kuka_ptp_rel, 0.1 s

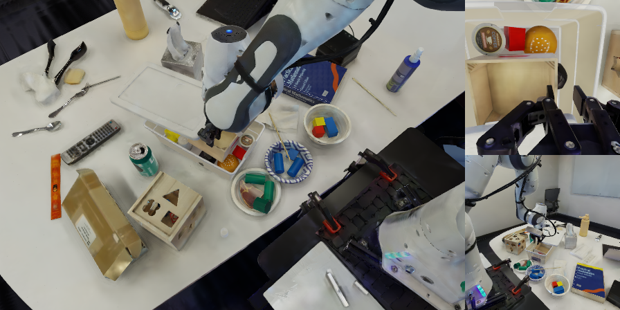R joints -4 36 18 -127 -1 163 -8, 519 169 139, -2 18 -98, -31 93 18, 30. Camera 151 400 896, 35 -28 -89, -63 -78 0

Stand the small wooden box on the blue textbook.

PTP_REL {A1 -0.05, A2 0.03, A3 0.07, A4 0.03, A5 0.15, A6 0.05, A7 -0.25}
GRIP(29.5)
